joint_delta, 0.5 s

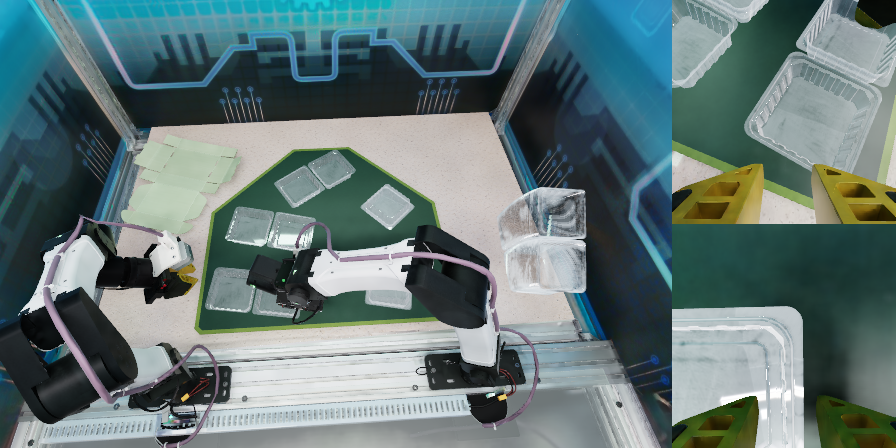R joints 69 113 76 -40 14 78, 178 62 23, 29 11 -95, -13 -98 -16, 29. L joints 28 75 45 -68 44 100, 204 284 108, 24 -65 -72, -93 -36 1, 25. Camera -136 -6 824, 53 -3 -85, -6 -100 0

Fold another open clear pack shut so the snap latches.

R499502485519491491497 L500500500500500500501
